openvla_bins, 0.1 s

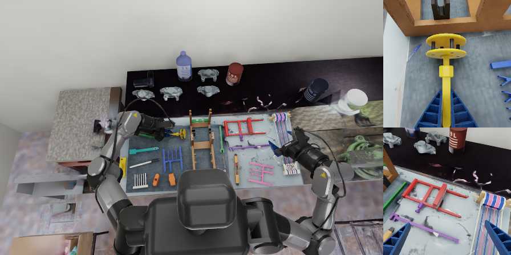R 410 48 992, -34 -43 84, 89 -42 15, 101. L -113 38 1192, 67 28 69, 2 92 -39, 10. Camera 1133, -2 -39 -92

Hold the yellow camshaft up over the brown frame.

126 123 118 128 125 122 151 128 124 118 128 128 128 0
